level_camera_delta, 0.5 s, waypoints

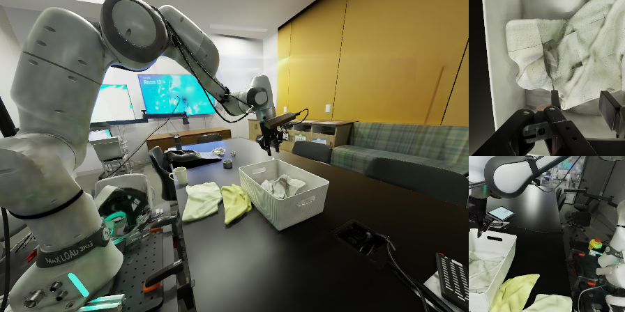R 183 219 718, 22 97 6, -90 22 -37, 45. Camera 509, -2 30 95, 100 6 0

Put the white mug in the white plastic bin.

R321529565540491537501
